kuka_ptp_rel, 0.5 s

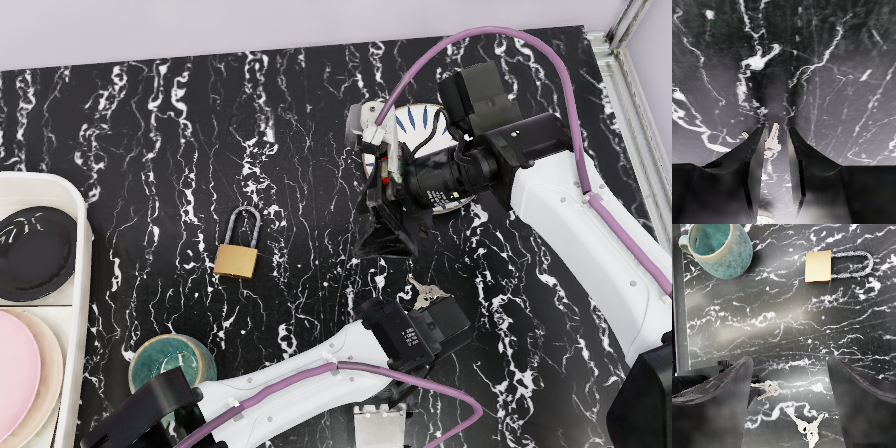R joints 15 104 87 -48 -56 -45, 348 -80 195, 2 87 -50, 96 -15 -23, 61. L joints -65 133 103 -61 0 117, 225 -90 13, 0 1 -100, 3 100 1, 21. Camera 55 -33 847, 41 -2 -91, -9 -100 -1

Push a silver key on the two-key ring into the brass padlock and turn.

R: GRIP(59.9)
L: PTP_REL {A1 -0.17, A2 -0.35, A3 -0.66, A4 0.54, A5 -0.45, A6 -0.21}
L: GRIP(0.0)
